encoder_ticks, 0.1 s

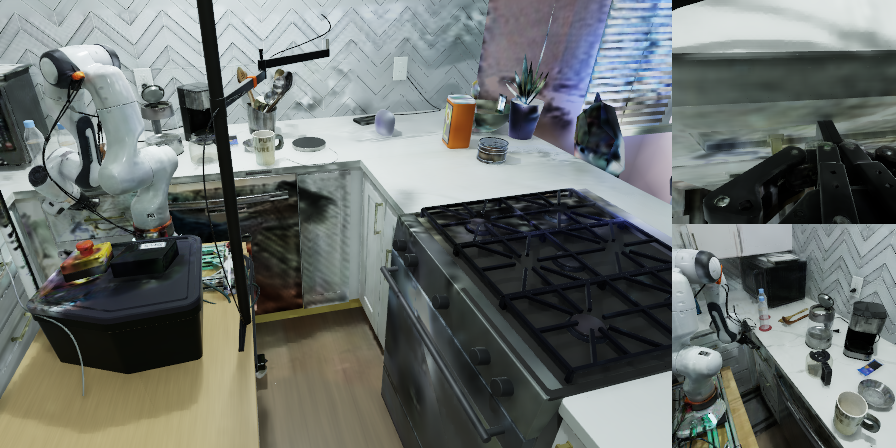R joints 50 12 3 -148 -96 141 -38, 348 299 -106, 68 -13 -72, -7 -99 11, 0. Camera -1355 -348 727, 85 -16 -50, -19 -98 0
2614,2182,2079,365,955,3655,1618,0

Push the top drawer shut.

2642,2158,2101,330,984,3624,1634,40
